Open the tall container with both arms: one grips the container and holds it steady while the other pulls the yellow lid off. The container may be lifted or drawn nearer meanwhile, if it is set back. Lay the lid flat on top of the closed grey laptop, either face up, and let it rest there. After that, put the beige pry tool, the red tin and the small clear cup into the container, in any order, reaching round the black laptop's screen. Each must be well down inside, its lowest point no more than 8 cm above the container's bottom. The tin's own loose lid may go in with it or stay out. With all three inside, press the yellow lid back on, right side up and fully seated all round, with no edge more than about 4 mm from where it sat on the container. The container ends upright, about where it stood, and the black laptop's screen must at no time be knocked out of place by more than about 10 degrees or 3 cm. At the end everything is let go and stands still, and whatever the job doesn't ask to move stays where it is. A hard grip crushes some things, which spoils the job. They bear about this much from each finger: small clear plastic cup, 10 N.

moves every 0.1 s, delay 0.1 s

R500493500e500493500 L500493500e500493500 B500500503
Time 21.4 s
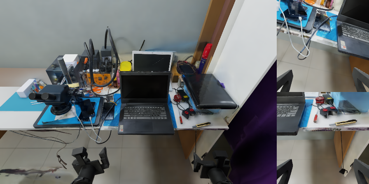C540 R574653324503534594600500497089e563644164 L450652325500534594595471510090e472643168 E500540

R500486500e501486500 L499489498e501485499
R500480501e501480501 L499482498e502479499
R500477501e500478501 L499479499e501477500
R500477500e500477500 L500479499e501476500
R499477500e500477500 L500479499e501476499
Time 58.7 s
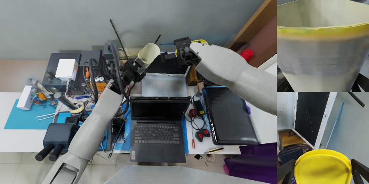C565 R561642368514578562479442578081e637605267 L509664368549532581575532442077e443650222 E500564

R532557495485514503490
R533549497486514504490e486524486
R536545492486514504490e488524483
R538549484484514505490
R541550470483513506490
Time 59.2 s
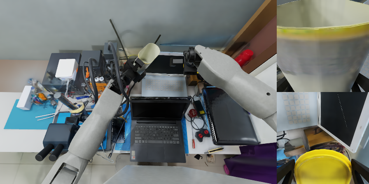C565 R579667367521591537505461592081e634614260 L509664368549532581575532442077e443650222 E500564

R544538468485513506490
R551521469489513506490e514507468
R553514468491513507490e517506464
R550513461492512508490e520503459
R547517452491511508490
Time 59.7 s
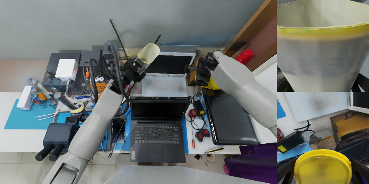C565 R600680353514598514529483594081e638618248 L509664368549532581575532442077e443650222 E500564

R542514455492509506490
R536507463494507505490
R529503472497505505490
R525503476498505504490e508500473
R519509480498503503490e501505477
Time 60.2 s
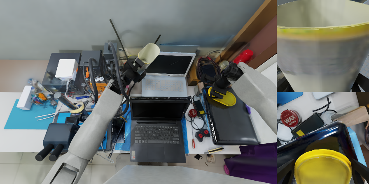C565 R616685336503600502543496590081e648617233 L509664368549532581575532442077e443650222 E500564

R512517481497502502490
R501521487
R498518495
R498513500
R498510501e489511497
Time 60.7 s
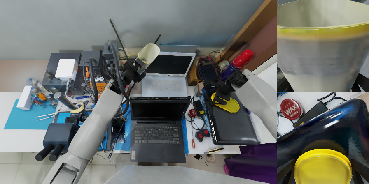C565 R623691329501600499547500588081e647619226 L509664368549532581575532442077e443650222 E500564

R498505501e491509497
R496503500
R495502497
R497500498
R498500499
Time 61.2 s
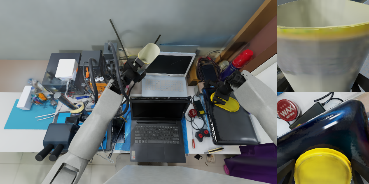C565 R623693331501600501547499588080e645622226 L509664368549532581575532442077e443650222 E500564

hold
hold
R498499499
hold
hold
hold
hold
hold
hold
L500498500
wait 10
R500498500500500500514
R500498500500500500511
R500498500500500500509
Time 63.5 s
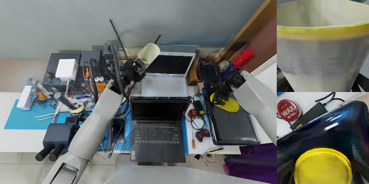C565 R623694330501600500547499588085e644622226 L509664368549532581575532442077e443650222 E500564

R501498501
R501498501 L500498500
R500498501
R494496504
R488495507
R488481507
R493466507
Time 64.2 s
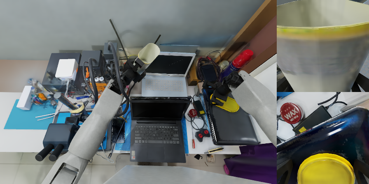C565 R619694330500600499546501589089e644622227 L509664368549532581575532442077e443650222 E500564

R484463512503496500500e502494508
R475468519505492500500e496498513
R460472521505487502500
R449473519504484504500
R451469522505483504489
